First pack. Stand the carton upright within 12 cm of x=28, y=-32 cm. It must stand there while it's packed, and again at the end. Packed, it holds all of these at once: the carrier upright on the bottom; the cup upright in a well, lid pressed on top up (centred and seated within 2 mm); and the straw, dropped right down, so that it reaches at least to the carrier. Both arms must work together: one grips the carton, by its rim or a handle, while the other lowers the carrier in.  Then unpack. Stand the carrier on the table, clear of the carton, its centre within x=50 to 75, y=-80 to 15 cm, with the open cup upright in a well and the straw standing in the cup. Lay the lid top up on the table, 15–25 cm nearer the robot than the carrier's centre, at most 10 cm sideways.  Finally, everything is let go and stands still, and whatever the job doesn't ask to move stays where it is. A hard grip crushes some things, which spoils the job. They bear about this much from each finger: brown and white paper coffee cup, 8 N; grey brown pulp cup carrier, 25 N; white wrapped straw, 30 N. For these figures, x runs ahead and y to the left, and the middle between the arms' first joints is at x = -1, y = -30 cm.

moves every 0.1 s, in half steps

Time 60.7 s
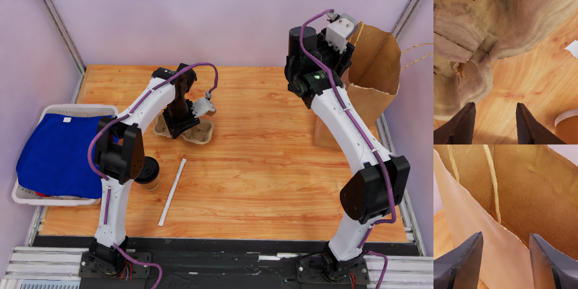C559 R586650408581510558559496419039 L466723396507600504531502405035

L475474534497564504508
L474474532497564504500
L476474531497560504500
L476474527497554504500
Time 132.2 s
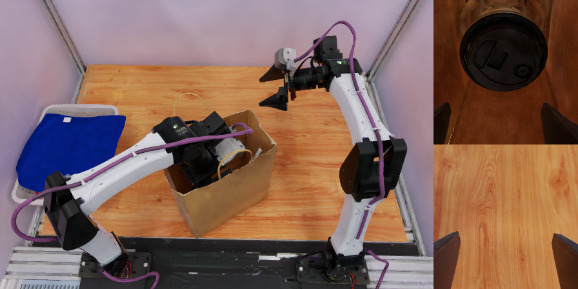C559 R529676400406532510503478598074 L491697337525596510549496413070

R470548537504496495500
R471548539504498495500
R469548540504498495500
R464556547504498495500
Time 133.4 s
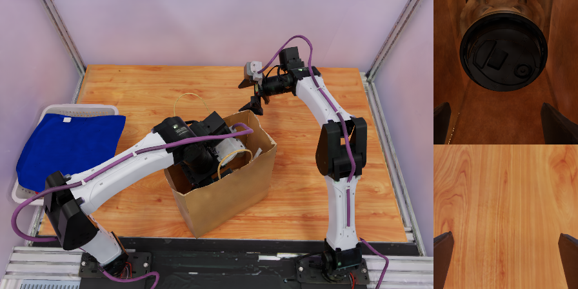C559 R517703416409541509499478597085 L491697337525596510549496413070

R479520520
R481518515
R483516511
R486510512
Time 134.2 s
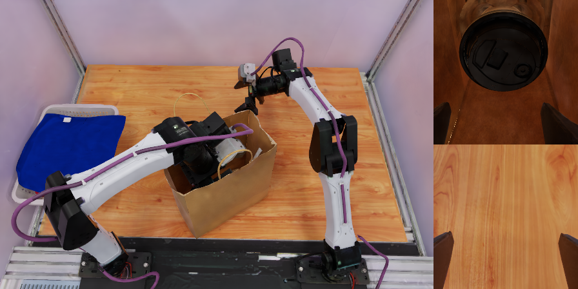C559 R514709420410542509498477597085 L491697337525596510549496413070

R489502501
R491498500
R492496502
R491496500
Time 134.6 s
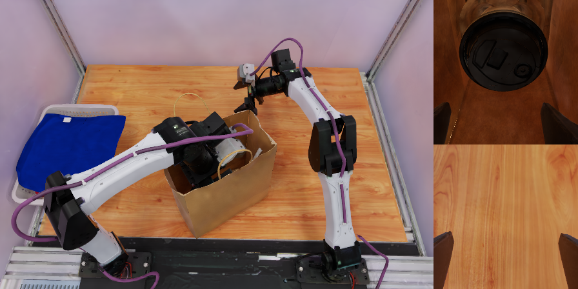C559 R514710420410542509498477597085 L491697337525596510549496413070

R493496499
R495496498
R496496497
R497496499
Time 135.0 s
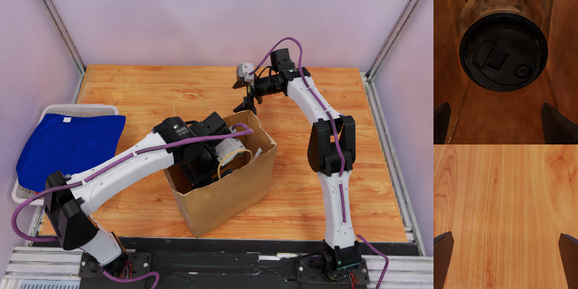C559 R513709421410542509498477597085 L491697337525596510549496413070

hold
hold
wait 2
L505522497
L511544494
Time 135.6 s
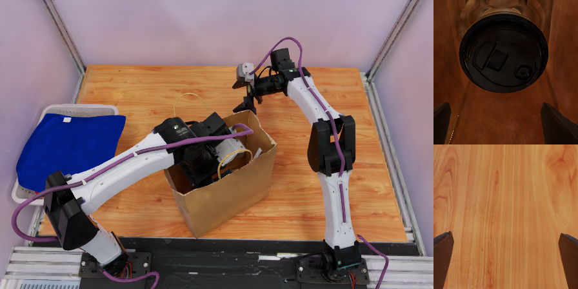C559 R513709420409542508498477597085 L491699337524597509549496413070

L512560493500500500510
L519558497501500497510
L522546502503500494508
L521540505505500493500
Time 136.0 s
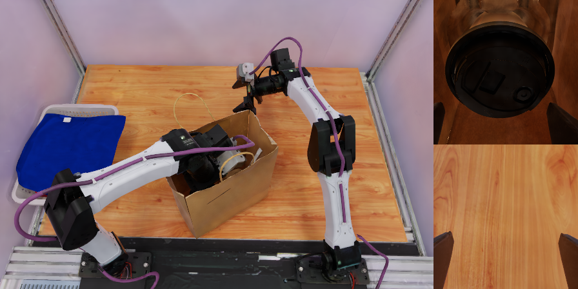C559 R513709420409541508498477597085 L491708336522597509549496413079

L518538504503500494500
L515536503
L514520504
L513510502
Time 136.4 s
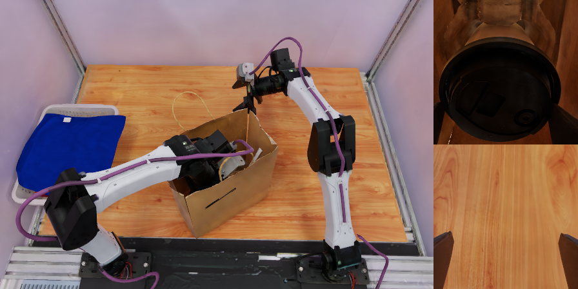C559 R513709420409541508498477597085 L491713336523597509549497413080

L513506502
L513506502
L513504502
L512506500
L511506503501500497480
L510506501501500497480
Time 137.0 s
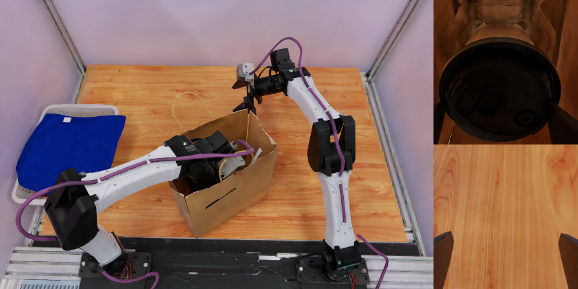C559 R513709420409541508498477597085 L492713336524597510549497413075

L510504501501500497482
L508506502501500497489
L506506503502500499489
L506506503502500499489
L506506503
L506506503
L506492503
L506478503
L506448503
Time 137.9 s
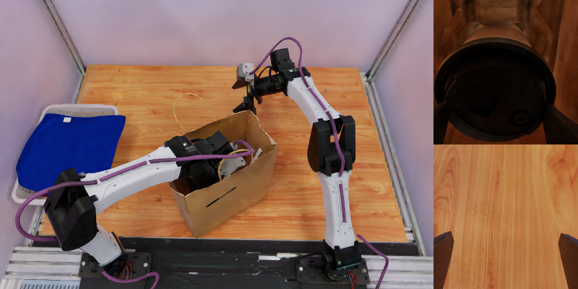C559 R513709420409541508498477597085 L492712336524597510549497413071

L506420503
L504392503
L495384498
L480372497502500492490
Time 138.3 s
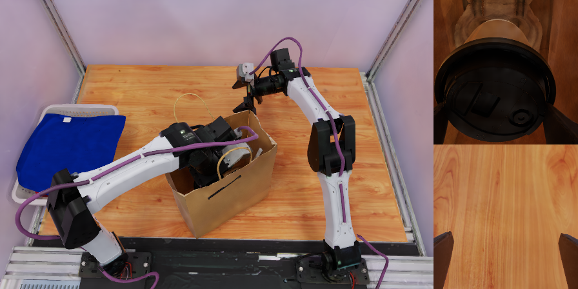C559 R513709420409541508498477597085 L496698339529595514549498413071

L470362500507500485490
L466348500512500475490
L468328499518502465490
L472316495520504457490
